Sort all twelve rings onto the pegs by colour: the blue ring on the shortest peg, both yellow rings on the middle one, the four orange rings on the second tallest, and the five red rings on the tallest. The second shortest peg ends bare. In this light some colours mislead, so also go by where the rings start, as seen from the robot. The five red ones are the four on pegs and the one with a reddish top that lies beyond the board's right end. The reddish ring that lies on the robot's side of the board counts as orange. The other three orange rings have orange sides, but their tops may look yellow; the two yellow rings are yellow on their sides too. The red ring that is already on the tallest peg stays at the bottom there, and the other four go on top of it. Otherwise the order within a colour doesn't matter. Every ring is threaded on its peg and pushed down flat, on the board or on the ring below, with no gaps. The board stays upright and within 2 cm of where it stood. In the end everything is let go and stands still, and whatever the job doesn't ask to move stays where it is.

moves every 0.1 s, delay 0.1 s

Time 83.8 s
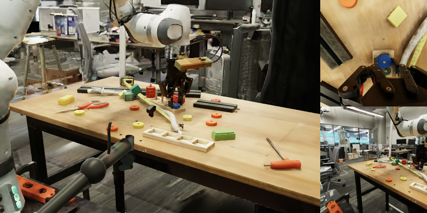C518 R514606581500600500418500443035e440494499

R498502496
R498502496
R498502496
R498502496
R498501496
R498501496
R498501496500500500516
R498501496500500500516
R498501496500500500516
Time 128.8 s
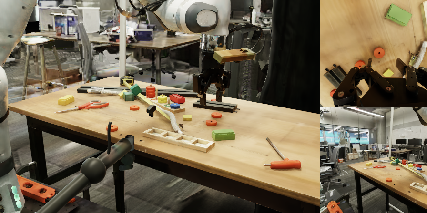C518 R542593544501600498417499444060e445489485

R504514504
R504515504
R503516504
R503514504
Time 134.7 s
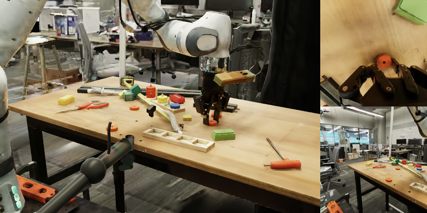C518 R542609545500600500417500445036e449494487

R501500500500500500477
R501500501500500500477
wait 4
R500492500
R499483499
R498465501
R495450501
R488444508
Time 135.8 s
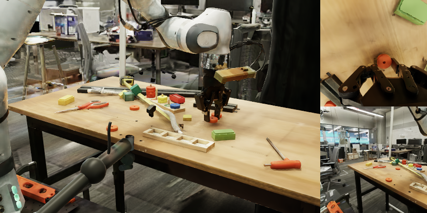C518 R543603545501600501417501444036e448493486

R482445515
R475461525
R470477532
R470490531498501501490
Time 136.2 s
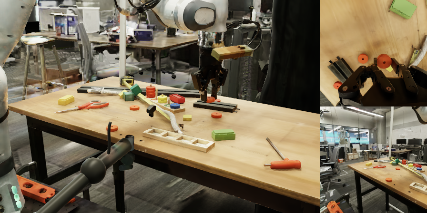C518 R539590550501600502418502443036e444489485

R469498533497501501490
R469500533497502501490
R468500534498502501490
R477500523498502501490
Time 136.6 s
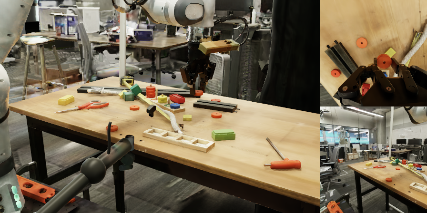C518 R531588562501600502418502443036e441488488

R477500524498502501490
R477500525498503501490
R473500532498503501490
R479501525498502501490
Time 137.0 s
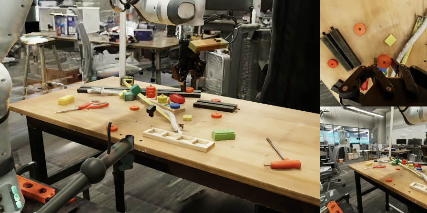C518 R524588570501600502418502443036e439488490

R478501528497502501490
R478502530497502501490
R475502535498502501490
R481503528
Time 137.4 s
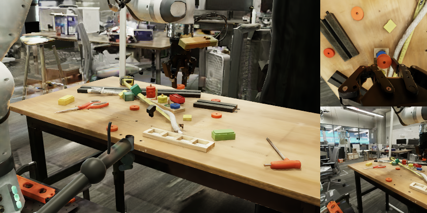C518 R516587579501600502418502443036e437488493

R480504529498502501490
R480504531497502501490
R478504534497502501490
R475504539497502501490
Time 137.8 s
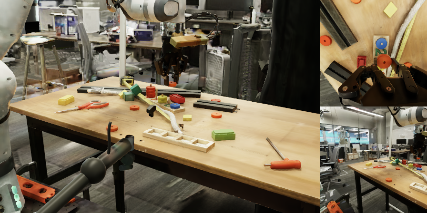C518 R510587587500600502418501443036e436489496

R474504540498502500490
R479504533498502500490
R482507528498502500490
R486508523497502501490
